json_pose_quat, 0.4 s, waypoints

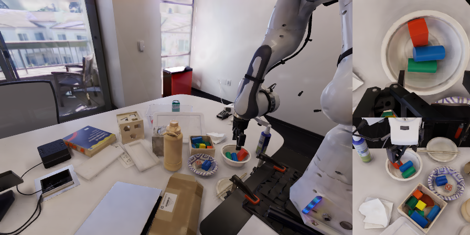R 358 -176 116, -1 -1 -100, -69 72 0, 80. Camera 38 530 647, 65 -59 -48, -66 -75 2
{"arm": {"position": [0.358, -0.176, 0.116], "rotation": [0.008, 0.371, -0.928, 0.003], "gripper": 0.080}}

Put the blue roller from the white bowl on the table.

{"arm": {"position": [0.353, -0.178, 0.074], "rotation": [0.003, 0.377, -0.926, -0.001]}}
